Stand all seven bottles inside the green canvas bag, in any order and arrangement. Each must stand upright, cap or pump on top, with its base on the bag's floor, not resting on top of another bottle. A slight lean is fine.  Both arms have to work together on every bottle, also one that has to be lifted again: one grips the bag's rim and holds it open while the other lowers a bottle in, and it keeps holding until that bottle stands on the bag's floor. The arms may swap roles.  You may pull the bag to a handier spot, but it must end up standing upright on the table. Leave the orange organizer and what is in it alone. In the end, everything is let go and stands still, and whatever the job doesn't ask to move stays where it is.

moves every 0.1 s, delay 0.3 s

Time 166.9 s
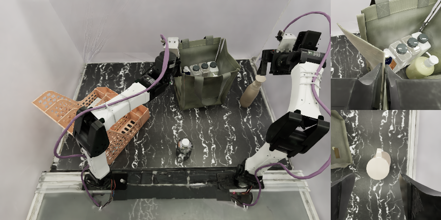C559 R612647390498570571600500503073 L513640397533522592594484470003

R501501499 L500503500
L500503501
R501501499 L500503500
L500503500
L501503500
L500503501
L500503501
L500503501
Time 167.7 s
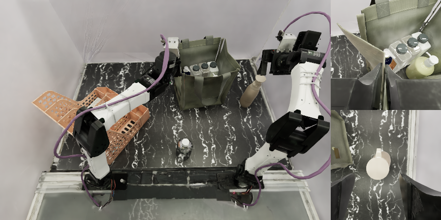C559 R612647390498570571600500502073 L513640397533522592594484470003

R498514502497499500500 L495503499500500499498
R496526506494498500500 L489504498501500496498
R496539507493498500500 L484504497501501494498
R497550507493498501500 L483504496501501493498
R500553504495499500500 L484505496501501494498
R503548504 L484505496501501494498
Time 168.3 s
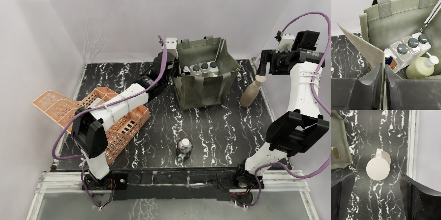C559 R611649391498571570600500503073 L511640396533521592594482470003

R504540506 L489504497501501496498
R503532507504499498500 L495503497
R503521508505499498500 L499503499
R503514508506499497500 L500502499
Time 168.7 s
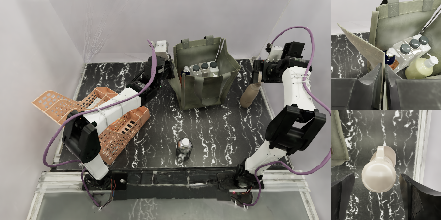C559 R610666390496577563600502503073 L505641395535517592592475470003

R502506506505499498500 L499502500
R501503504504499498500 L500502499
R501499503503499498500 L499502500
R500500501503499499500 L500502500
